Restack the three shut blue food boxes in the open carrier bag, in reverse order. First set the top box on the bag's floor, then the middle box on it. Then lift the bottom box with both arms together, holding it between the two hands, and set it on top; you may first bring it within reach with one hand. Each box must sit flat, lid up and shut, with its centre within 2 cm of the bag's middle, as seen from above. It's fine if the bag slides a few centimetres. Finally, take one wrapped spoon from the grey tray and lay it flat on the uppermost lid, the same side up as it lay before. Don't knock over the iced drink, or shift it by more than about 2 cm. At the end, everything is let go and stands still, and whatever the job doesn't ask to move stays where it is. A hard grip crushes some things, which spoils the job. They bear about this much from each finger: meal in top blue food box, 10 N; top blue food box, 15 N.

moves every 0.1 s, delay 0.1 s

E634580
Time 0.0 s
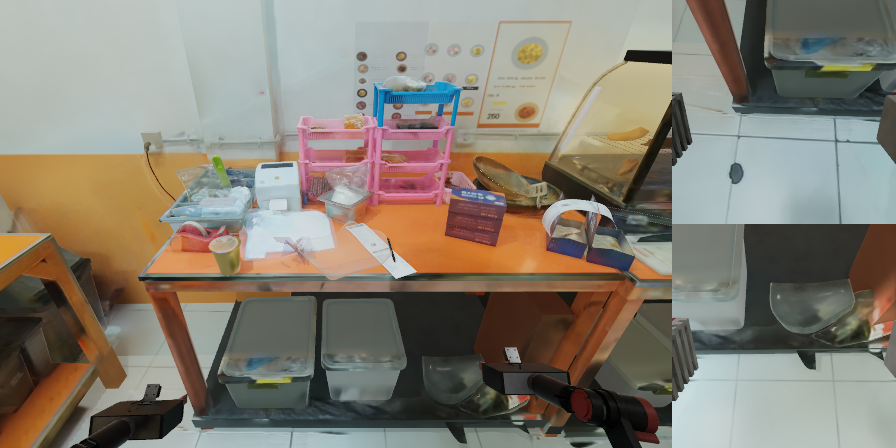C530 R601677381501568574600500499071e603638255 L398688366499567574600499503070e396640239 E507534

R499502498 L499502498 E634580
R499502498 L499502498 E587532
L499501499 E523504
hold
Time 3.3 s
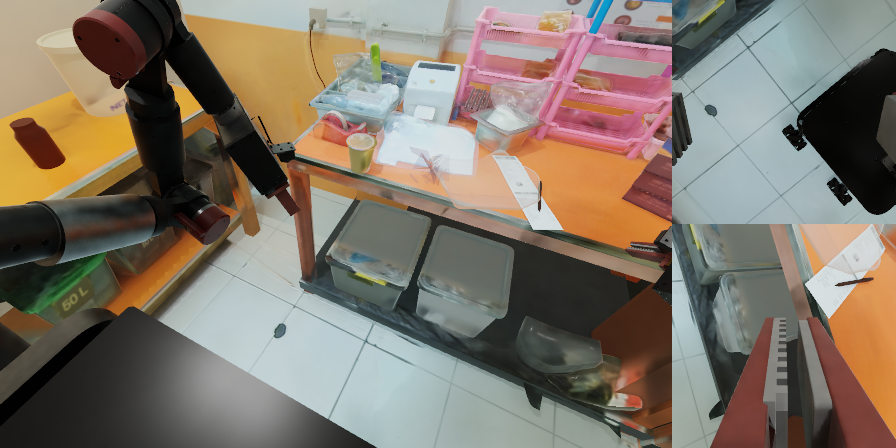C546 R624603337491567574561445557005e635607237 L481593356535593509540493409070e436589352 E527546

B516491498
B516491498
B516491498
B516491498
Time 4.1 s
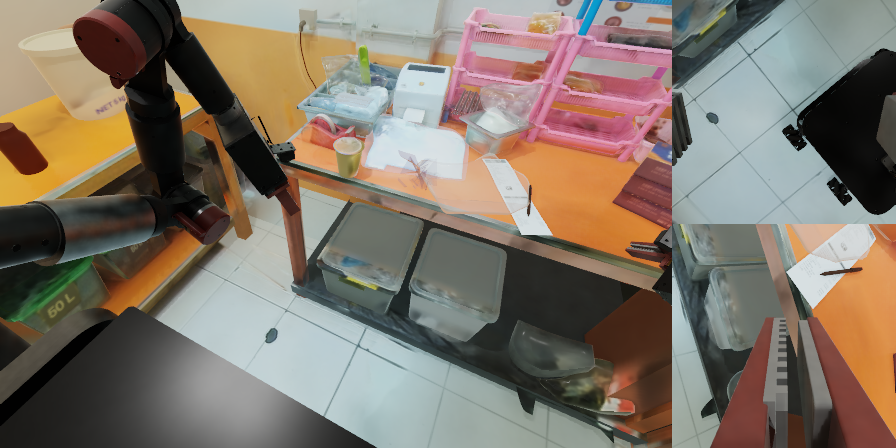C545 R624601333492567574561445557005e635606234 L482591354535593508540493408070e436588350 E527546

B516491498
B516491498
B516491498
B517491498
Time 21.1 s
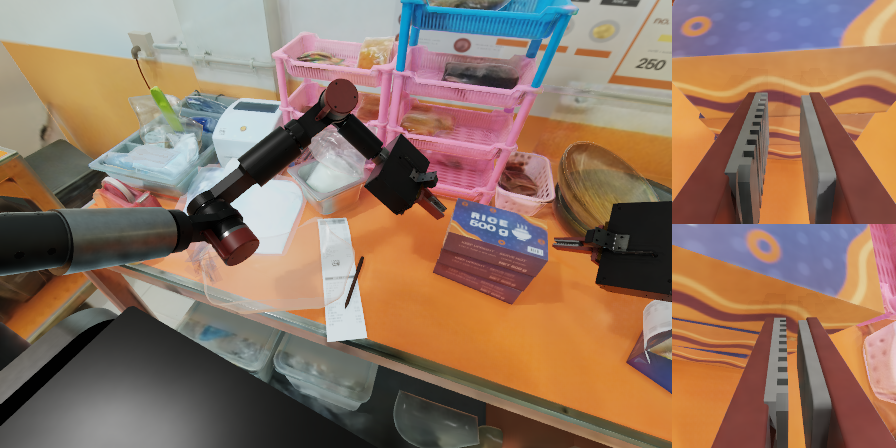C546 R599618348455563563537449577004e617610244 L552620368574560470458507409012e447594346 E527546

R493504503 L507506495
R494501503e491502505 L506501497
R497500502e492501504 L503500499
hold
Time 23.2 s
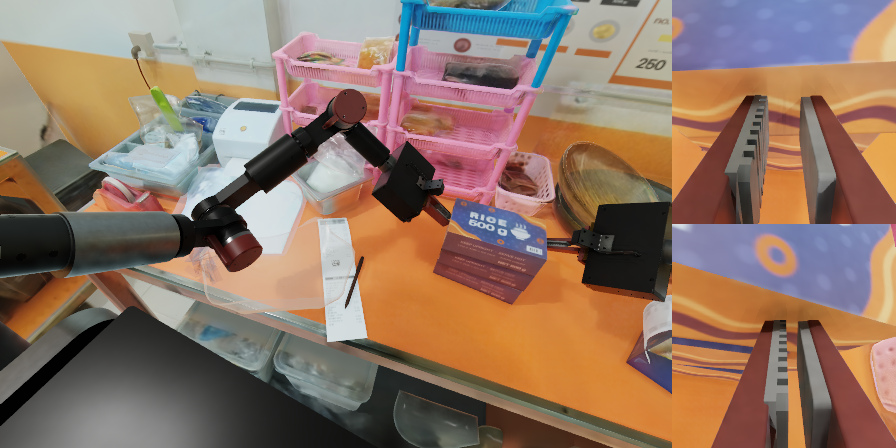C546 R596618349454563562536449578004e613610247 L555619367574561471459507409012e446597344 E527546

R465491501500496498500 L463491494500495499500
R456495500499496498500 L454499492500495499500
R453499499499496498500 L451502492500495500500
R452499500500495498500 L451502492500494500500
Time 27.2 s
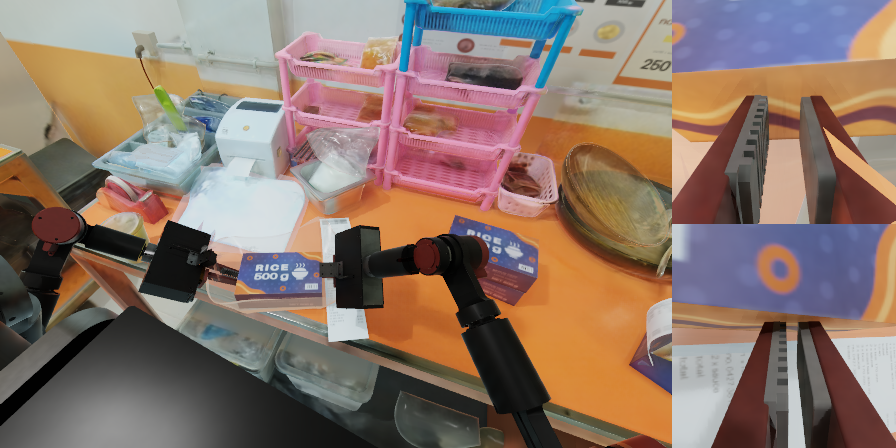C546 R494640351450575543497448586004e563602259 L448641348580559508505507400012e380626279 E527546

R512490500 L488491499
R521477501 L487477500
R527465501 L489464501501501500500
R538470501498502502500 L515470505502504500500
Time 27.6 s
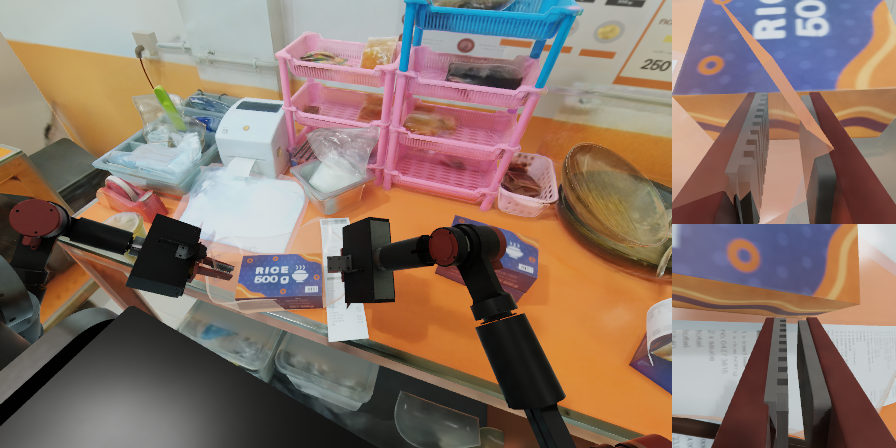C546 R502628351449574543497448585004e569602260 L446629348582557507504507400012e378625286 E527546

R547479500497503503500 L541479509502506501500
R550483499498504503500 L550481512502506500500
R549484499498505503500 L551482512503506500500
R551487499498505503500e518504498 L552485511503506500500
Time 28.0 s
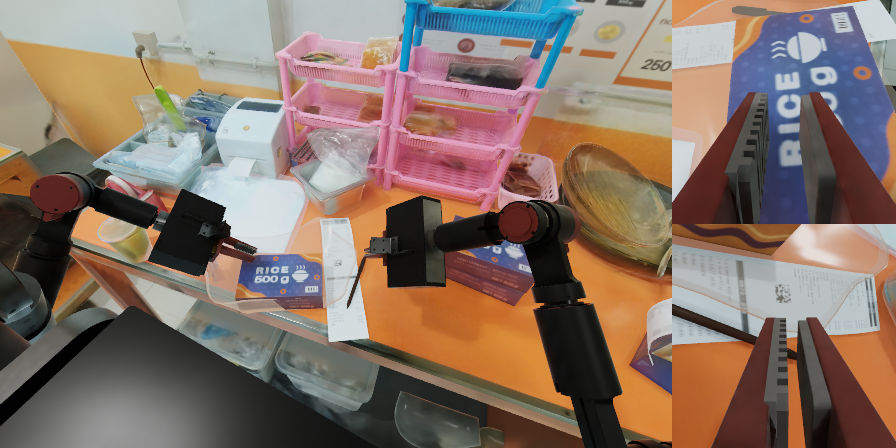C546 R521621351448574543503451587004e578603261 L464622352582558502496509400012e381623301 E527546

R551489498498505504500e518504497 L552487511502507499500e520492543
R551494498497505504500 L553491512502507499500e525492541
R552497499498504504500 L554495512503506500500
R553499499498505504500 L554496511503506500500
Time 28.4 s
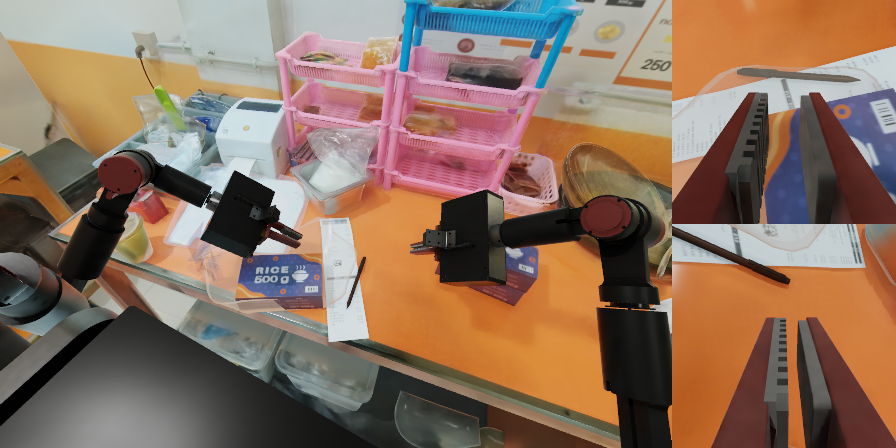C546 R543617350446572544513455588004e588604260 L487619357581558496486513402012e392620318 E527546

R553501499498505504500 L554497511502507499500
R552501498498505504500 L554498511502507499500
R552501498498505504500 L554498511502506499500
R552501499498505504500 L555498511502506499500
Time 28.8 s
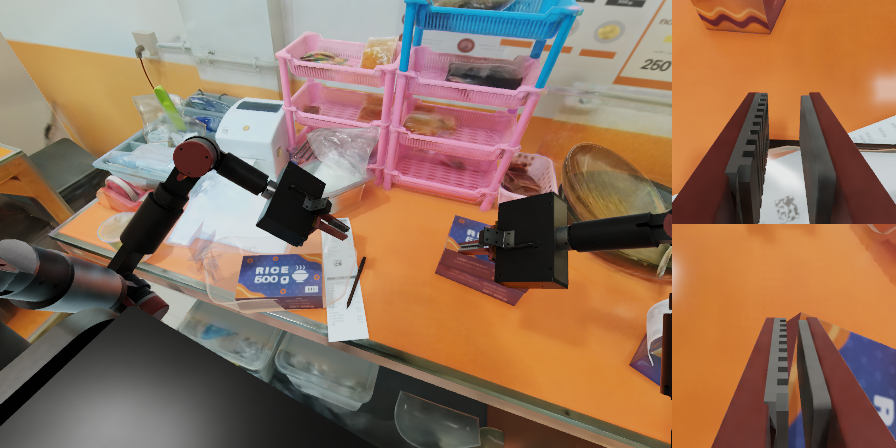C546 R565617350445570546522458588004e599605258 L511619363581557489477515404012e409616330 E527546

R552501498498505504500e520497496 L555498510502507499500
R552501498499505504500e520496496 L555497510502507499500
R551501499499506505500 L556498511502506499500
R551501499499506505500 L555499510502506499500
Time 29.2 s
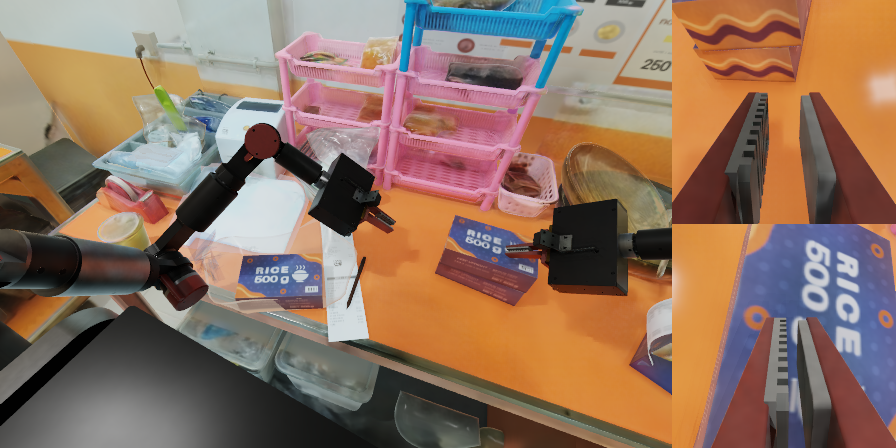C546 R591618349444566549533463587004e610603256 L537619368580557482466518408012e431607338 E527546

R550502498499505504500 L554498509502506499500
R539502499499504503500 L542498507502505499500
R529501499499503502500 L531498505501504499500
R515500499 L516498503
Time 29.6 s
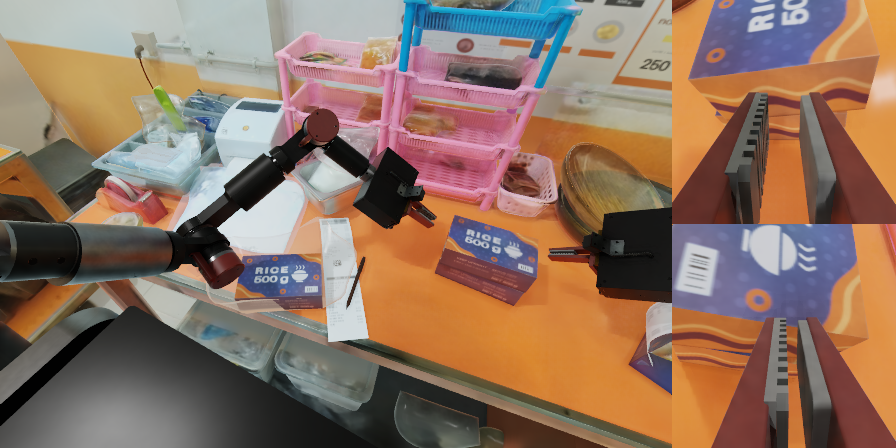C546 R605619349444565551538466586004e617601254 L553620371579556477460520411012e443599341 E527546

R503500500 L504497500
hold
hold
hold
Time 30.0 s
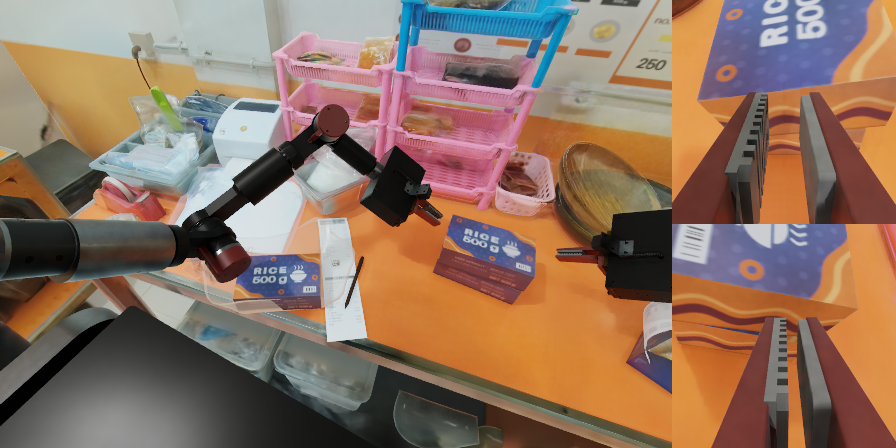C546 R603624346445565553541465585004e613605251 L552624371579556476458521412012e443602343 E527546

hold
R497509502 L502510499
R494518503 L504519498
R492522504 L506521497
R490524505 L507524496500499501500
R491514504 L507514496
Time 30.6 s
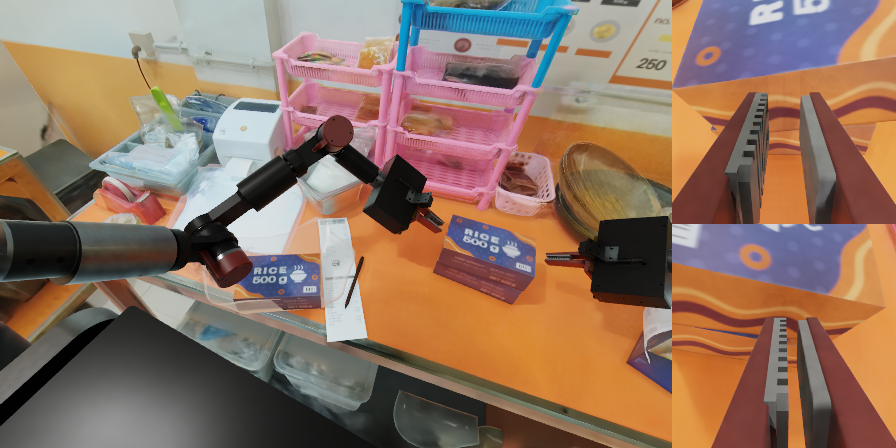C546 R600631348445564553541465584004e611607251 L555632370579556476458521411012e444603342 E527546

R492505503 L507505496
R493501503 L507501497
R494501503 L506500497
R497500502 L503500498
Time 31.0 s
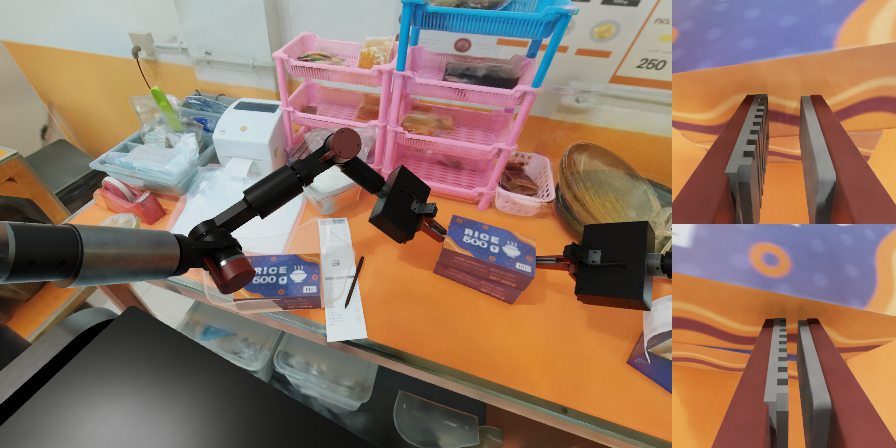C546 R598633350445565553541465584004e609608251 L557634368579557476458521411012e445604340 E527546

hold
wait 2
R499493500 L501492500
R499486500 L501485500
R484483500500498501500 L485482497500499500500
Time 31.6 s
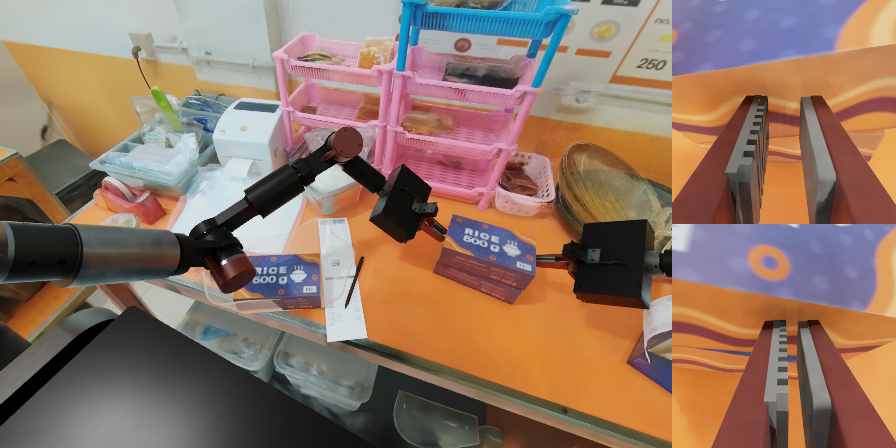C546 R597630350445565553541466584004e607608252 L556630368578558477459521411012e442606341 E527546

R470481499501497501500 L469481495500497500500
R459488499501495500500 L458491494500496500500
R453496499501495501500 L452499493500496500500
R451499499500495501500 L449502493500496501500
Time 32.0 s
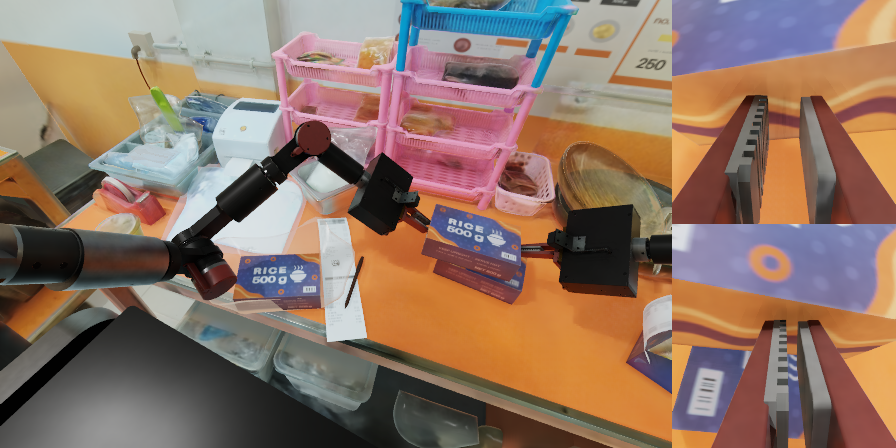C546 R579626350441564550536465587004e600609254 L537626366580558482464521409012e429613339 E527546

R450499499500495501500 L449501492500496501500
R451499498501495501500 L450501492500495500500
R451499498500495501500 L450501492500495500500
R450499499500495501500 L450501492500496501500
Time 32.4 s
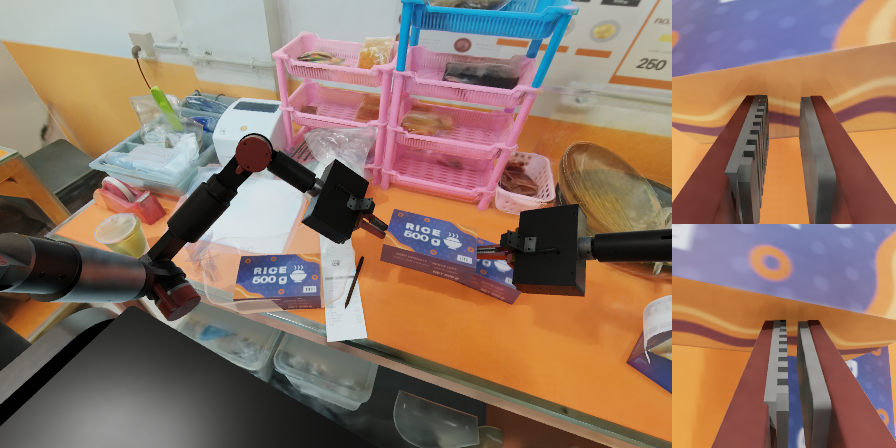C546 R558625349437563545530466589004e590611255 L515626363580558488470521407012e411621333 E527546

R450498499501495500500 L450501492500496501500
R451499498501495500500 L450501492500495501500
R451499498500495501500 L450502492500495501500
R450500499500495501500 L451502492499496500500
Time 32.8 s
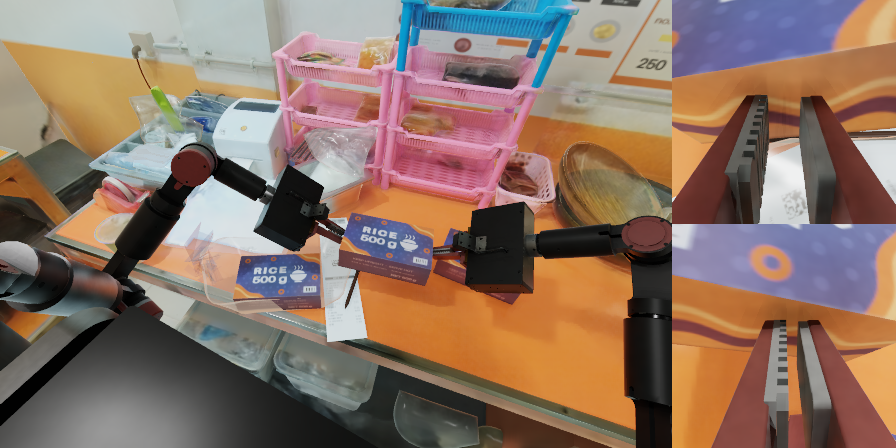C546 R539625349434563542525466591004e581611256 L496626360580559493476522406012e395624326 E527546

R450500499500495501500 L451502491499496500500
R450500498500495501500 L451502491500496501500
R450500498501495501500 L451502491500496501500
R450500499501495501500 L451501491499495500500
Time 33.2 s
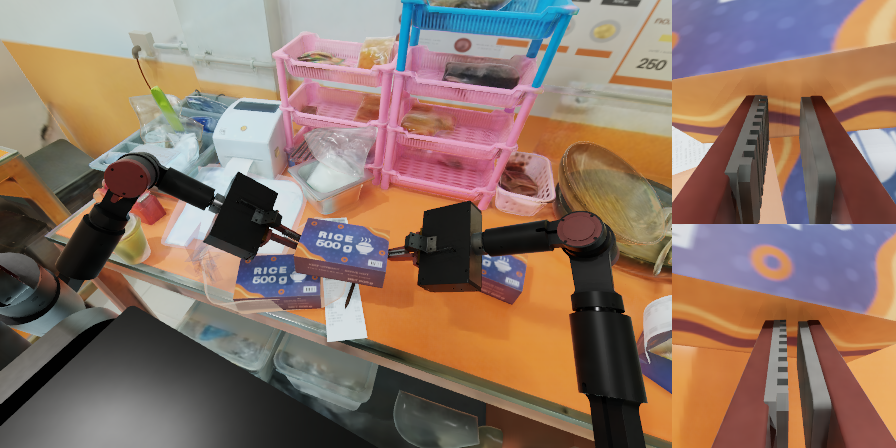C546 R518626349431562537519466592004e571609258 L474626357580560498482522404012e379624315 E527546

R450500498500495501500 L451501491499495500500
R450499498500495501500 L452502491499496501500
R450499499500495501500 L452502491499496501500
R463507499500496500500 L465509493500497500500
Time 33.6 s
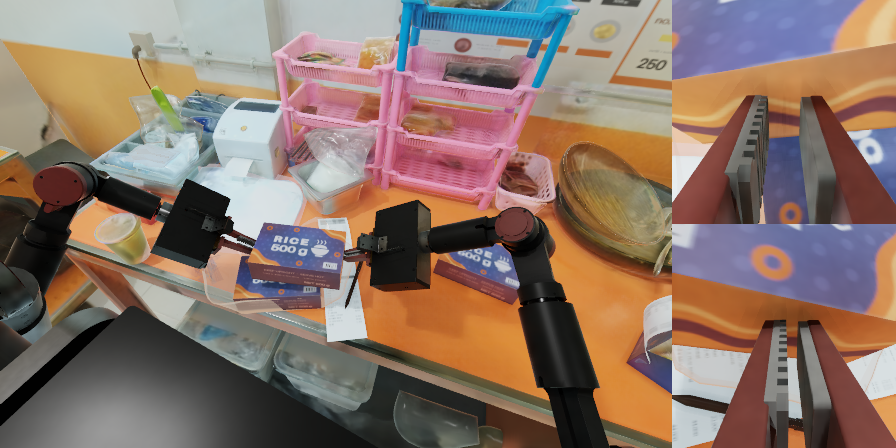C546 R495627349428561531512466593004e562605259 L450627354579561504489521403012e369624300 E527546

R476514498 L478516495500498500500
R488513499 L490514497
R496509500 L499510498
R499504500 L501504499
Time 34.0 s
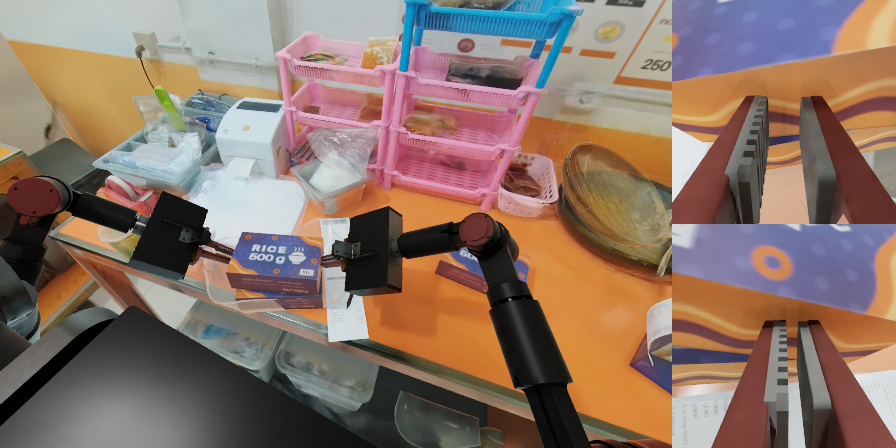C546 R493627349427562529508465594004e564599261 L448628351579561507493521402012e372620290 E527546

hold
hold
hold
R506495499 L494495500
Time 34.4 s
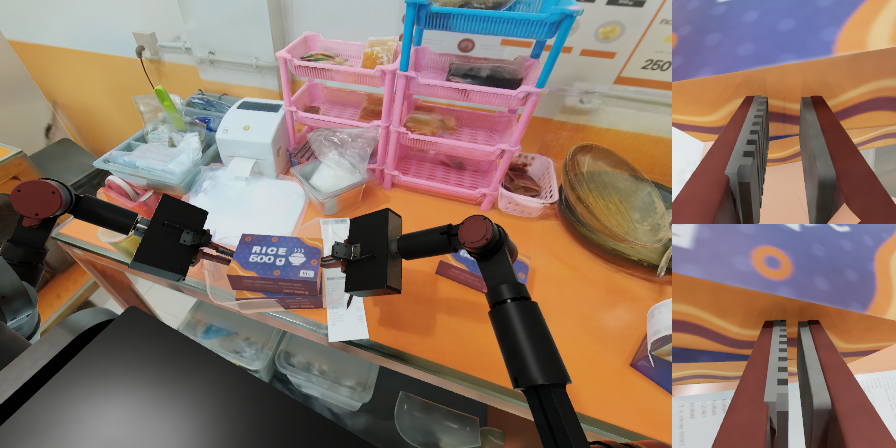C546 R493627349427561529508465594004e565599261 L448628351579561507493521402012e372620290 E527546

R512490498 L488490501
R521477499 L489477502
R528465499 L491465503
R540477500500504499500 L519477507501503501500
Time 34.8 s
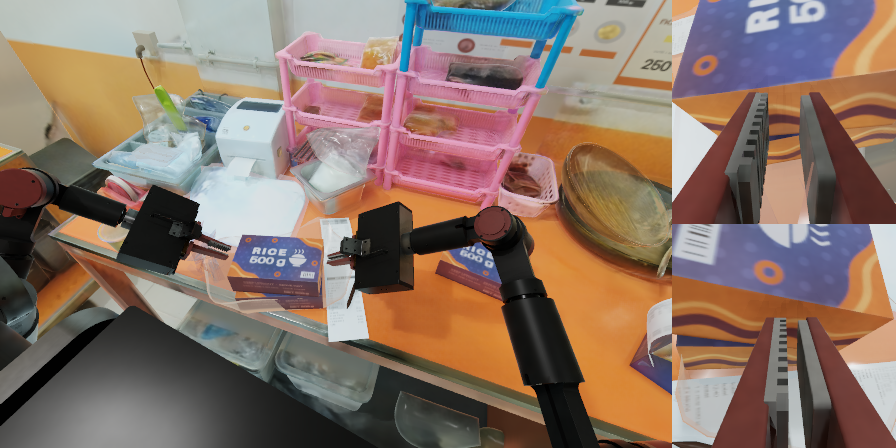C546 R500618348426561528507466594004e568600261 L445618352580559507493520402012e371618296 E527546

R551494500499506498505 L547492511502505502500
R554501500498507498505 L555497512503506502500
R553500500498507498500 L556499511503506502500
R553501500498506498500 L556498511503505502500
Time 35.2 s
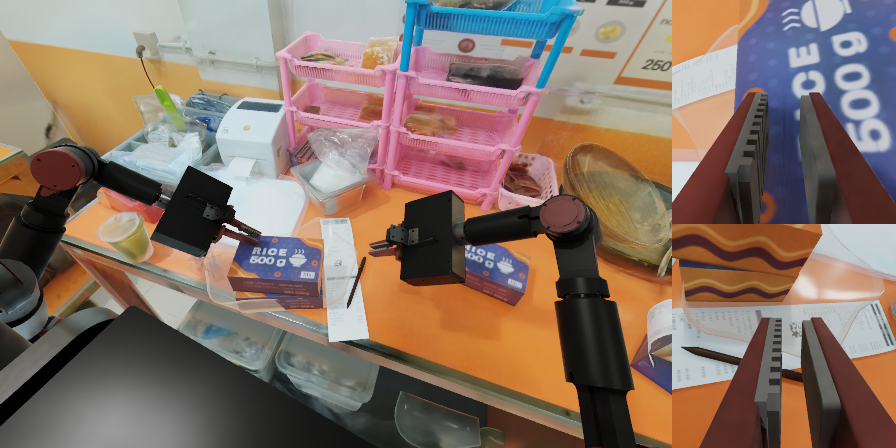C546 R522616348431564534516467593007e577602261 L467617356578562501484522404012e374613312 E527546

R553501500498507498500 L556498512503505502500
R553500500498507498500 L556498512503505502500
R553500500498506498500 L556497511503505502500
R554501500497507498500 L556497511503505501500
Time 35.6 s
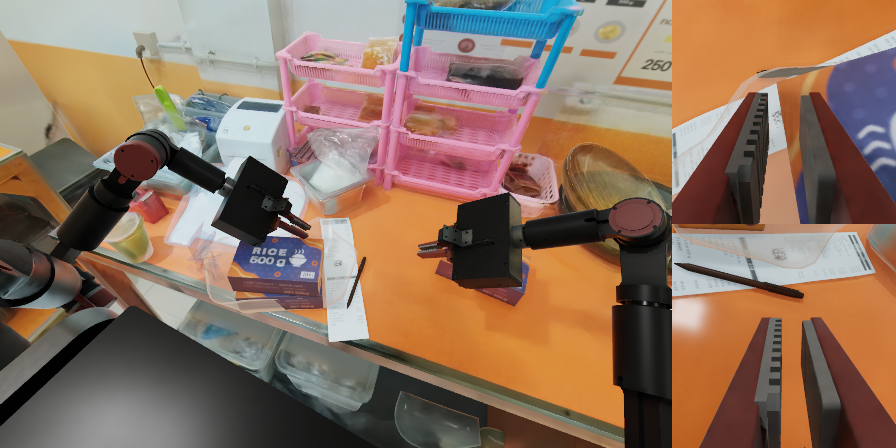C546 R546616348436567538524470592007e588604260 L491617361576565498476525406011e389610330 E527546

R554500500498507498500 L556497511503505501500
R553500500498506498500 L557497511503506501500
R553500500498506498500 L557497511503506501500
R553501500498507498500 L557499510502505501500
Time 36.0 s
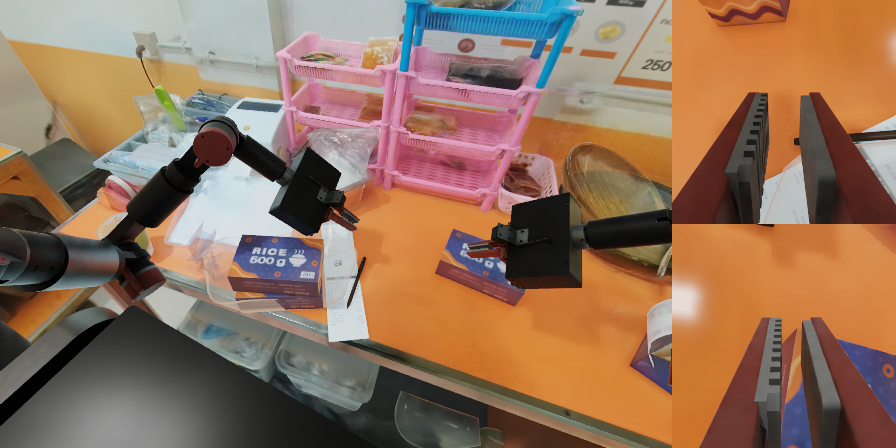C546 R572616348443570543533472590007e600602259 L519617367574567494467528410011e413605341 E527546

R553504500497507498500e520494498 L557500510502505501500
R551512500498506498500 L555508510503505501500
R549519500498506499500 L554516509503505501500
R546525500497506499500 L550523508502504501500
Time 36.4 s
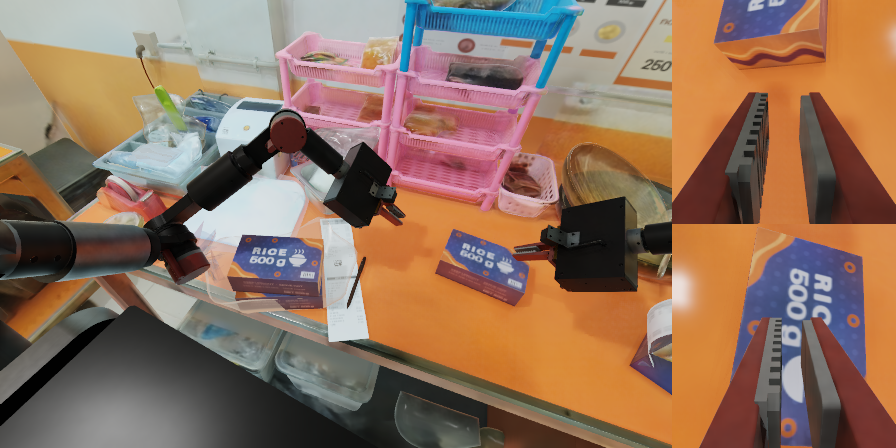C546 R593622348449573545541475588007e609601257 L542623372572569491460530414011e433599344 E527546

R543529500498506499500 L547527507502504501500
R533524500499504499500 L537522505501503501500
R525518499498503499500 L527515503501502500500
R513509499 L514507501
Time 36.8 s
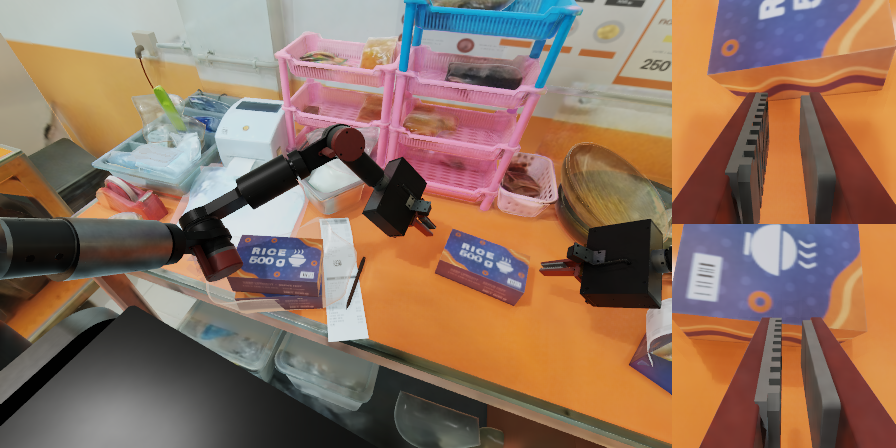C546 R606631348452575545545477586007e614602255 L556632374571570489456532416011e445596343 E527546

R503502500 L503501500
hold
hold
hold
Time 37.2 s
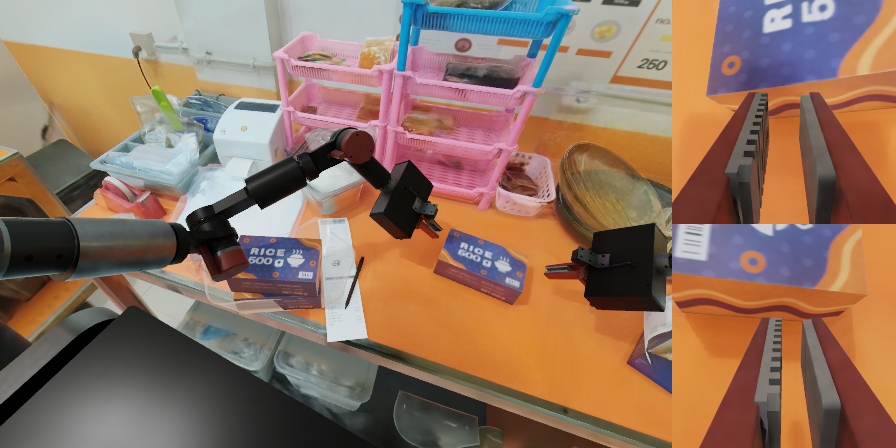C546 R604637346454575547548476584007e609607252 L555637373571570487454532417011e445600344 E527546

R497509502 L502509499
R493518504 L503518498
R490522505 L504522497
R489524505 L505524497
R490515504 L506515497
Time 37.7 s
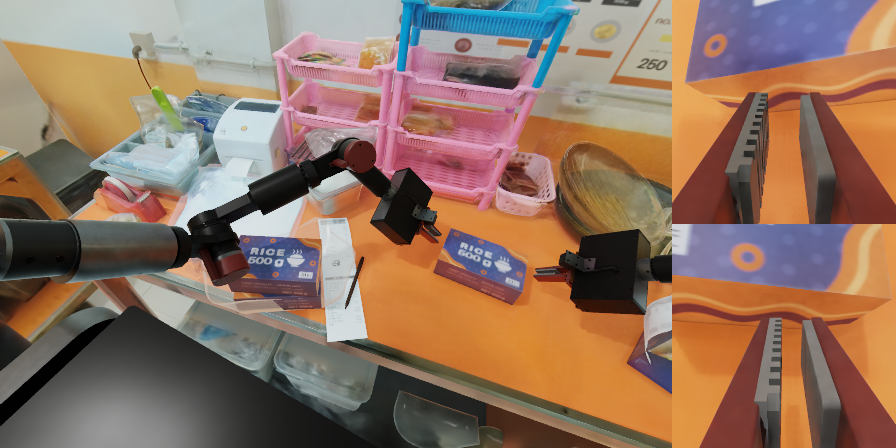C546 R601644348454575548548476584007e607608251 L556644373571570488454533417011e445601343 E527546

R492505504 L507505496
R494501504 L507501496
R494500503 L506500496
R497500502 L503500498
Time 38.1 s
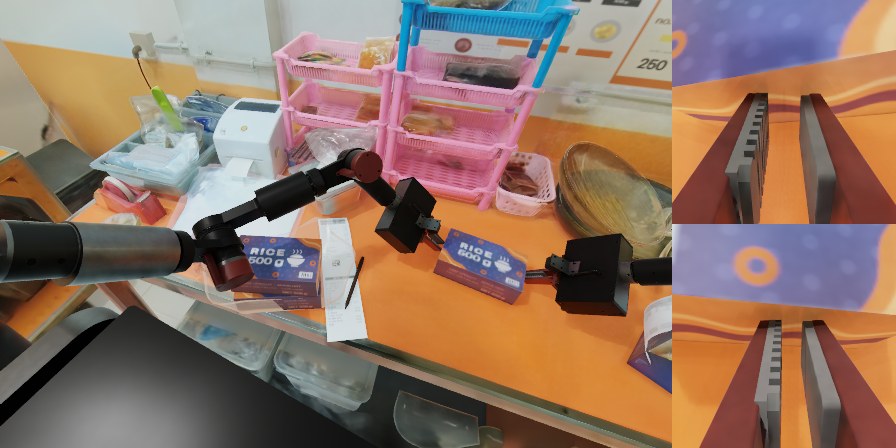C546 R598646349454575547548476584007e605609252 L559647372570570488454533418011e447602341 E527546

hold
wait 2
R498493500 L501492499
R498485501 L502485499
R495472501501500501500 L496473498
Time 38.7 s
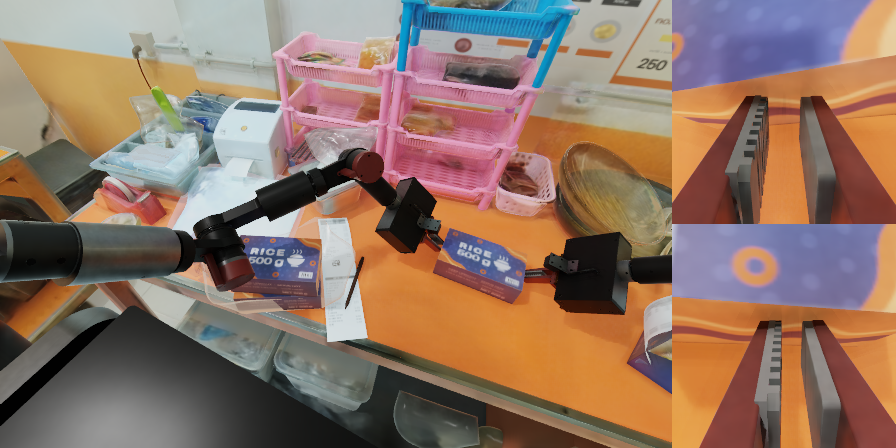C546 R598644349455576547548477584007e605608253 L558645372570571488454532417011e446601342 E527546

R491461500 L492461498
R476465499501497502500 L476466497499499498500
R463473499502495503500 L461473494498497497500
R457476499502494504500 L456478492498497498500
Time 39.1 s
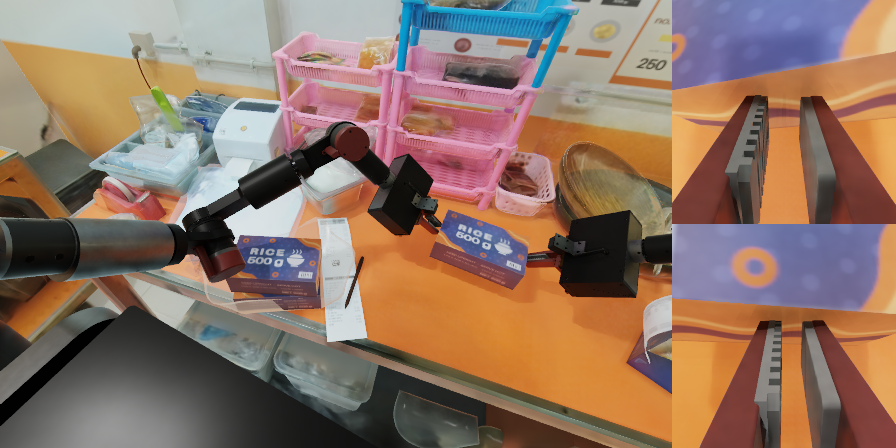C546 R586628350450573547546476586007e601605256 L546628370572568489457532416011e436603345 E527546

R456477498502494504500 L454480493499497498500
R455478498502494504500 L454480493499497497500
R455478499502495504500 L454480492499497497500
R455480498502495504500 L453481492498497497500
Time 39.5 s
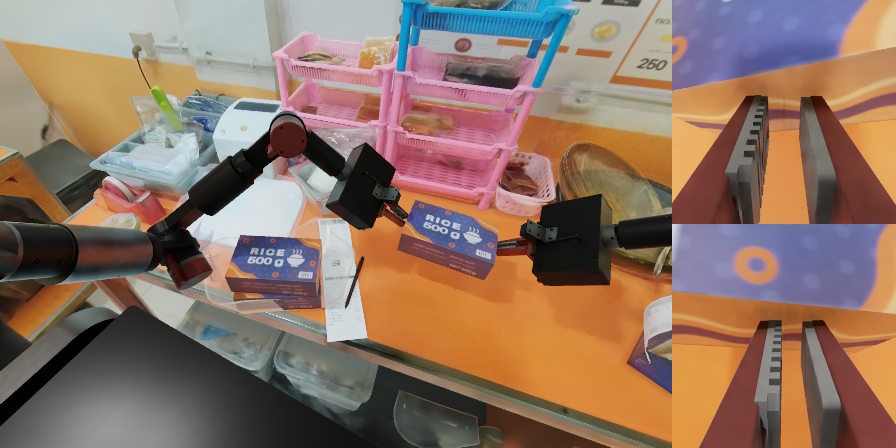C546 R570620349443569545541477588007e594605258 L528619368575566492462533414011e421608345 E527546

R454480498502494504500 L453482492498497497500
R453484498502494504500 L453486492498496498500
R452487498502494504500 L452490492499496498500
R451491498502494504500 L451494491499497497500
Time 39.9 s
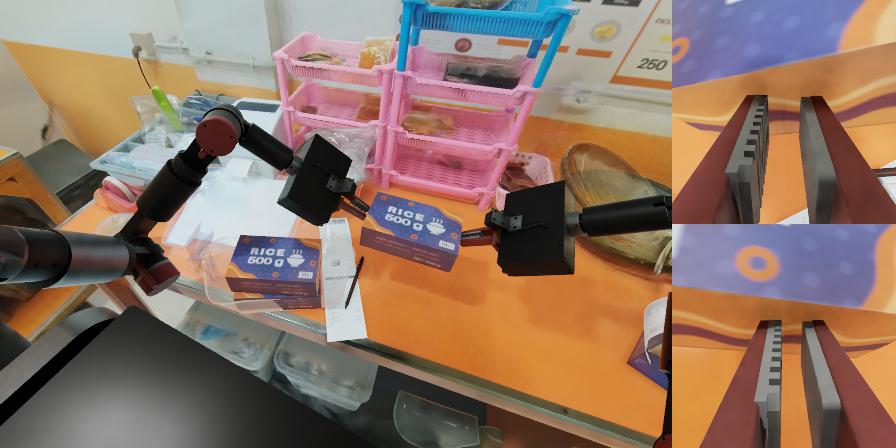C546 R550613349435564541535477591007e585604261 L507612365578562495468533411011e403612341 E527546

R451495498501494505500 L450497491498497497500
R450498498501494505500 L450500491498496497500
R450500498502494504500e471499499 L451502490499496497500
R450500498501494504500e471498499 L451503490499497497500
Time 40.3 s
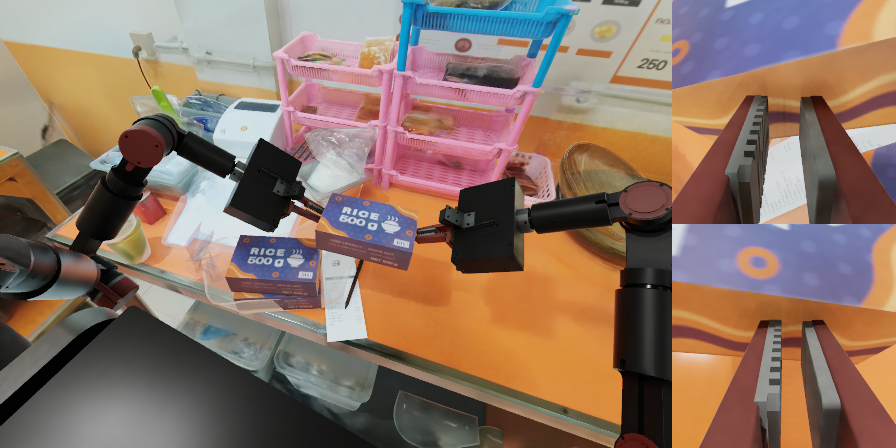C546 R526612349428559536527476593007e574603261 L483612361582558498475534409011e382616329 E527546

R450500497501494505500 L450503491498497497500
R450500497501494505500 L450502490498496497500
R450500498501494505500 L451502490498496497500
R450500498501494505500 L451503490498497497500
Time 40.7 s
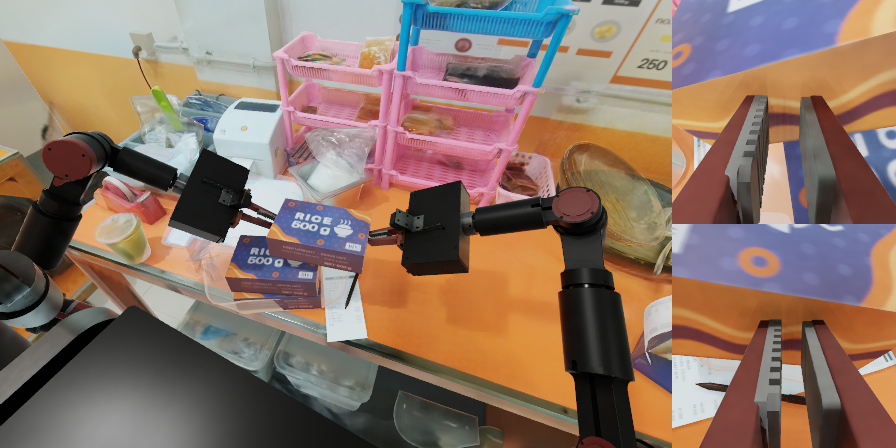C546 R507613348421553531521476595007e565602261 L463612357584554501480533408011e371619315 E527546

R450500497501494504500 L451502490498497496500
R463507498500495503500 L465509492499497497500
R475514499500497503500 L478517495
R488513499 L489514497
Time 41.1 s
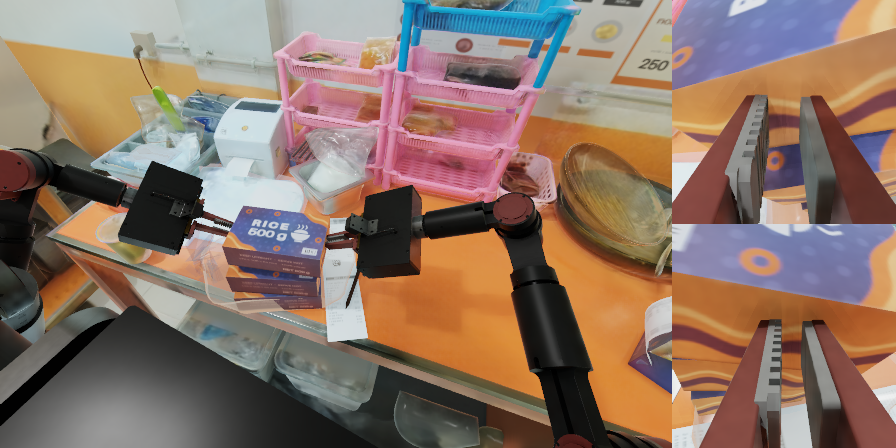C546 R490617348417549525515476596007e559600261 L446617354586551504485532406011e367622301 E527546

R497510499 L498510498
R499505500 L501505499
hold
hold
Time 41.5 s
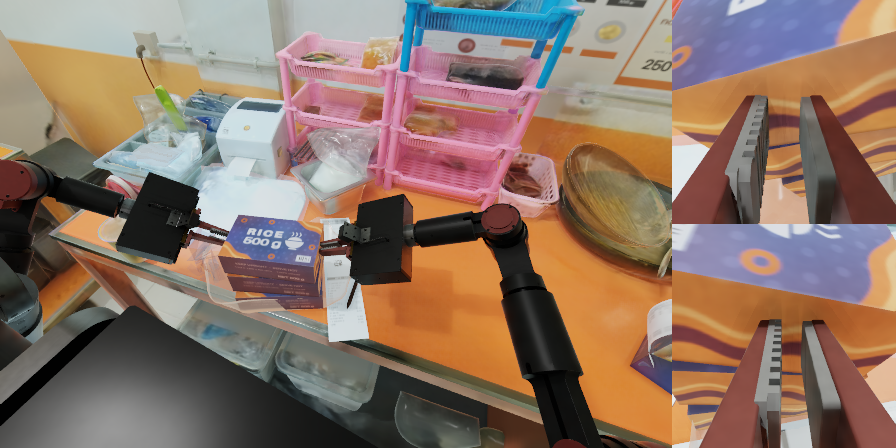C546 R493614347416549523513476596007e564596262 L449615353585552506488532406011e372619295 E527546

hold
R506495499 L494495500
R512491498 L488491501
R519481497 L481480504500499500500
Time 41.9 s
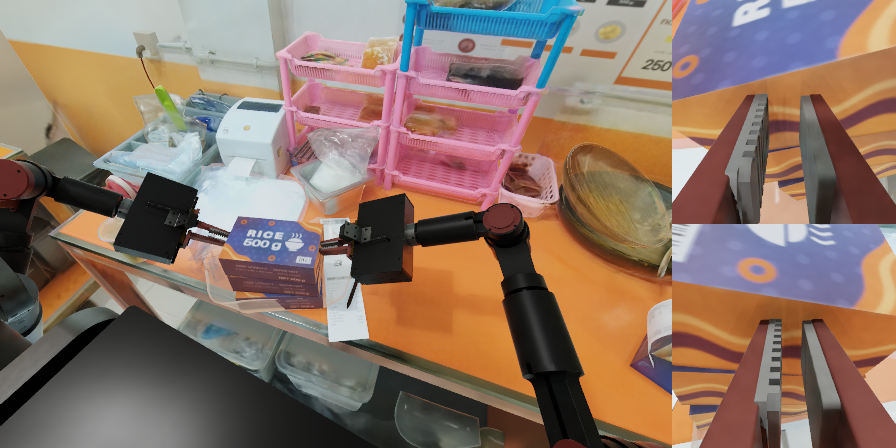C546 R494612347416548523513476596007e565596262 L447612352586550506488532406011e370617297 E527546

R524472496 L475470507500499502500
R523479495 L469471518500500511507
R521490493 L463476529501500520507
R520495491 L461477534502499524514
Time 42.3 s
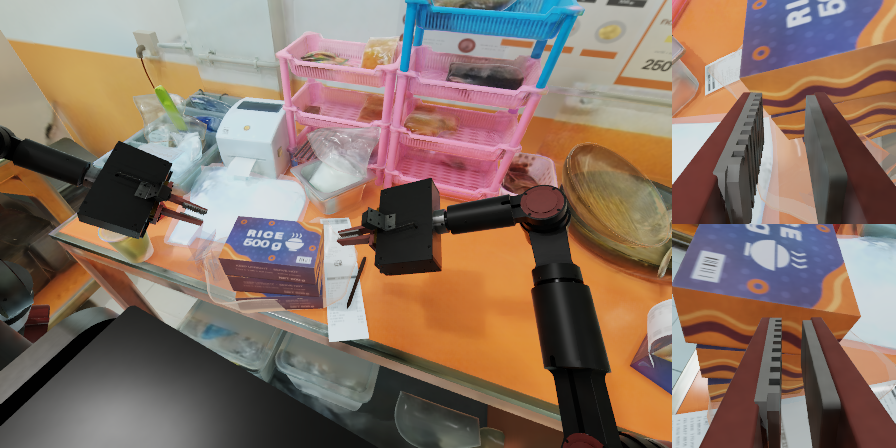C546 R505604344416549523512476596007e568597263 L431599362574566507482529406022e360598310 E527546

R519497491 L461478536502499525512
R519499492 L461481538502500526514
R520499492 L462484540502499526510
R520498491 L464490544502499526509
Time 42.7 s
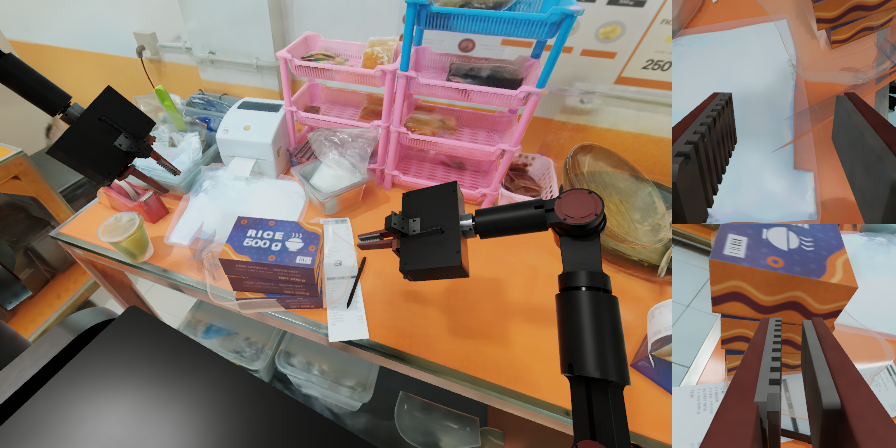C546 R512603341416549523512476596007e571599262 L417593376548588508474523406040e354567321 E527546

R520498491 L465496547502499526506
R519498492 L468502548502498525505
R518498493 L472508549501498524500
R517498493 L476514549500499524500
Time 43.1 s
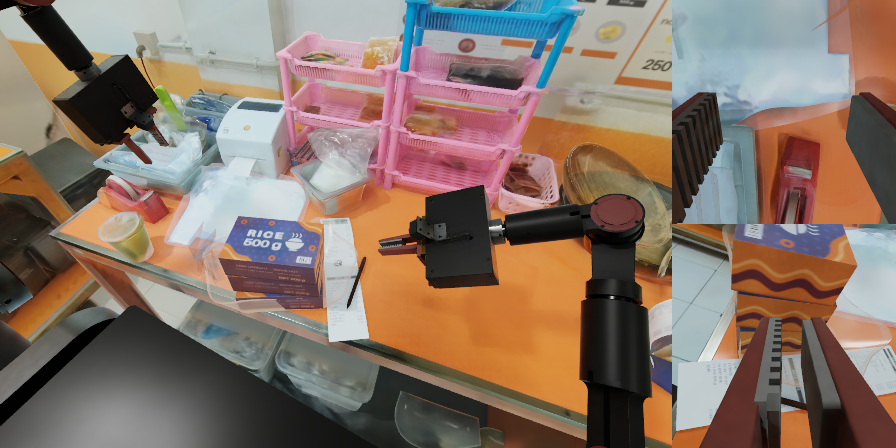C546 R521601337416548523512476596007e575602261 L403593398512599511469515406048e362528328 E527546

R517498492 L479518548500499523500
R517498492 L480519548500499522500
R516498493 L480519548500500522500
R512499495 L485516538500500517500
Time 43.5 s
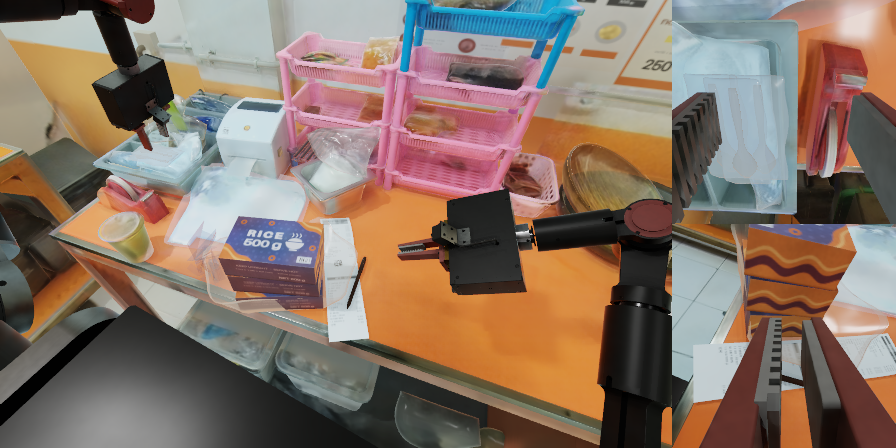C546 R528600334416548523513476596007e578603260 L392601421476596512467503406048e389520344 E527546

R510499496 L489513528500500513500
R505500498 L494507514500500507500
L500503502
hold
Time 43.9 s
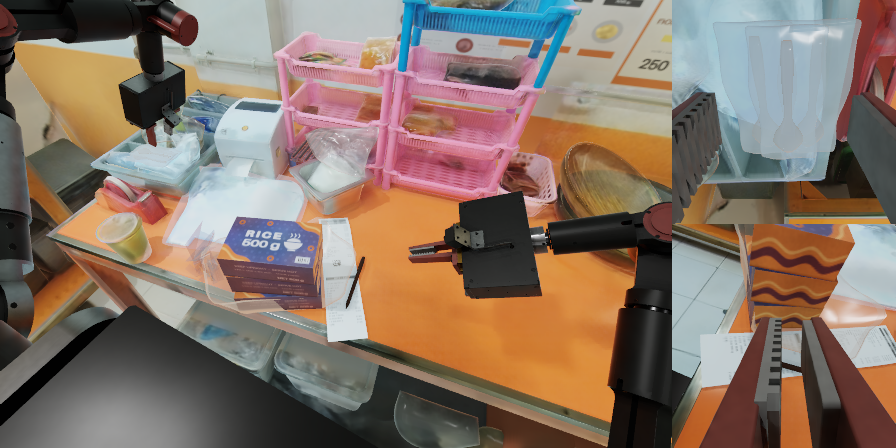C546 R527605332416548526515476596007e574608258 L390609430468594512463500407048e398528353 E527546

hold
hold
L490504502
L481509505500499500500
L474514507500498500493
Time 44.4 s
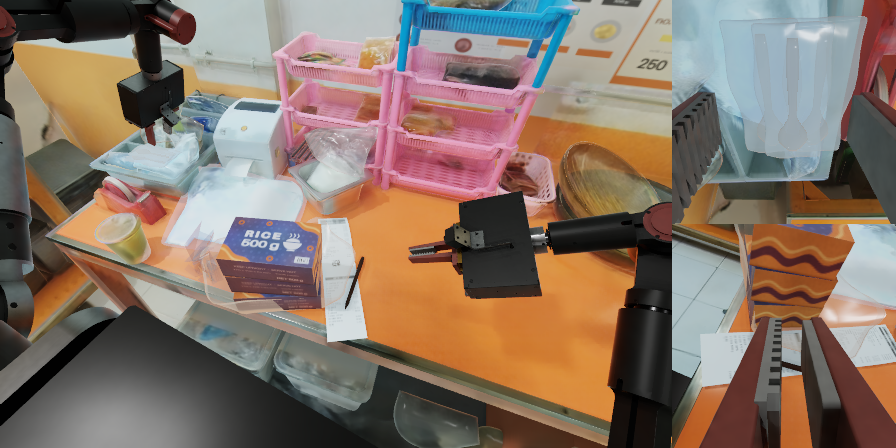C546 R527605332416548525515476596007e574608258 L384610432468594513464500407046e396531354 E527546

L471518507500498500493
L482520504
L494520501
L498511500
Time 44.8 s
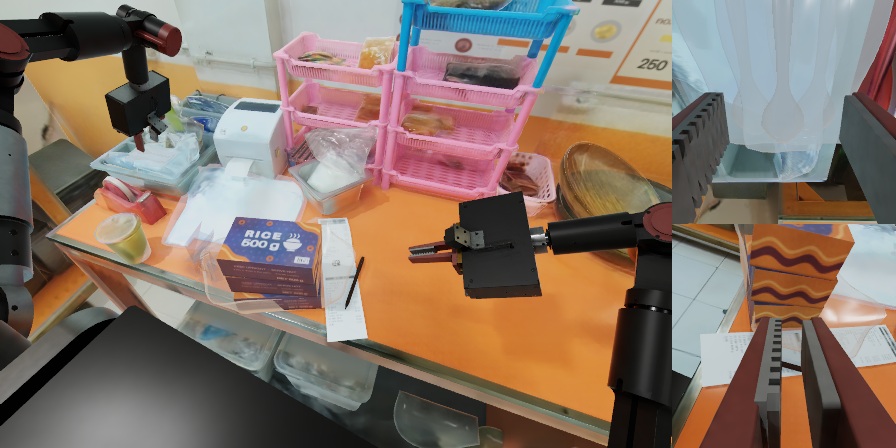C546 R527605332416548525515476596007e574608258 L376617433467594512466500406042e395536355 E527546

L499503500
hold
hold
L502505501
L503511502
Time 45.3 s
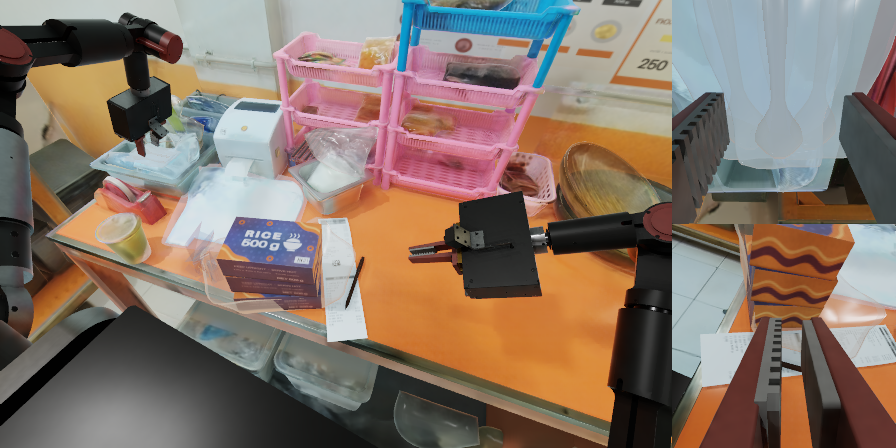C546 R527605332416548526515476596007e574608258 L377620433467594512466500406042e395537356 E527546

L502508500
L500503499
L500501500500499500487
L500500500500499500487
